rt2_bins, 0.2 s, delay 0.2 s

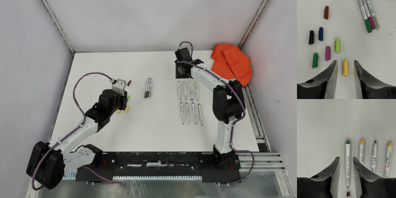R 467 -145 98, 61 1 -79, 1 -100 0, 21. L 300 169 129, 82 -31 -48, -35 -94 1, 22. Camera -165 10 949, 49 3 -87, 1 -100 -3

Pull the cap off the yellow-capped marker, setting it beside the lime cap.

0 128 128 128 128 128 128 191 128 128 128 128 127 128 191
